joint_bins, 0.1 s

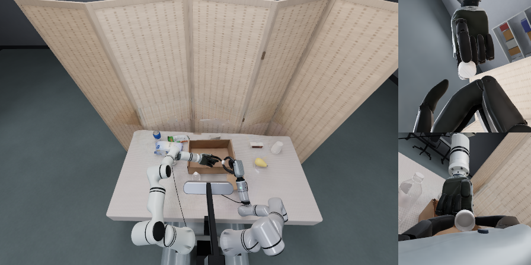R joints 33 -109 15 -70 -85 92 7, 439 -101 259, 34 93 -10, 75 -21 62, 25, tips 2 103 112, -14 123 141, -18 80 87, -32 84 75, -49 86 65. L joints -88 -91 17 -32 126 58 -190, 454 -69 255, -11 -89 45, 51 -44 -74, 45, tips 19 90 124, 42 129 144, 31 82 79, 47 86 69, 60 82 57. Camera -82 24 1229, 62 4 -78, 5 -100 -1

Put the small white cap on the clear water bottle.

128 128 128 128 128 128 128 0 128 128 128 128 128 128 128 128 128 128 128 128 128 128 128 128 128 128 128 128 127 128 110 128 128 128 128 128 128 128 128 128 128 128 128 128 128 128
